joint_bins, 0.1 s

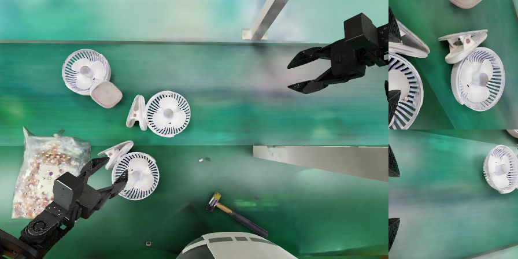R joints -39 -46 32 -100 2 37 88, 465 -195 194, -3 55 -84, 100 -4 -6, 51. L joints 90 52 47 -146 48 25 -6, 217 298 120, 51 -37 -78, -53 -85 5, 59. Camera 278 92 782, 7 -3 -100, 0 -100 3

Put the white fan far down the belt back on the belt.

128 128 128 128 128 128 128 144 132 127 127 119 135 135 144 164
